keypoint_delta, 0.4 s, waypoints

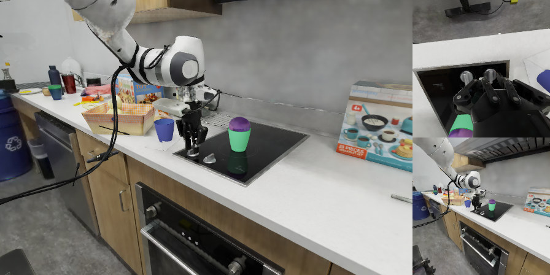R -50 327 719, 0 100 0, -68 0 73, 37. Camera 351, 0 37 93, 100 0 0

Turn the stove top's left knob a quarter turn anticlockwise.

R501500501474500526523500472
